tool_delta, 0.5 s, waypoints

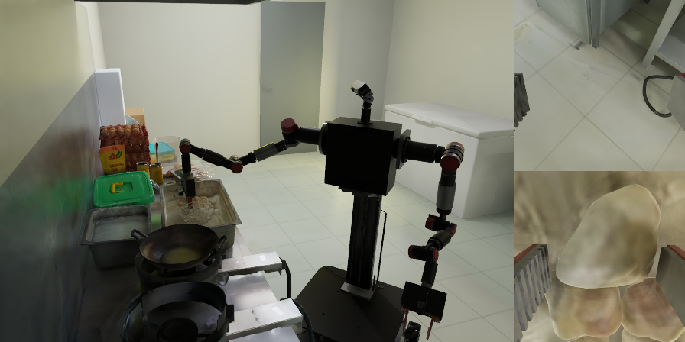R -341 827 1779, 0 100 1, -35 -1 94, 53. L 557 993 1080, -38 66 -64, -86 0 51, 70. Base. Head -56 41. Camera 901, 0 34 94, 100 0 0

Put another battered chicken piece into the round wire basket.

R500500513500500500487 L500500500 B500500500
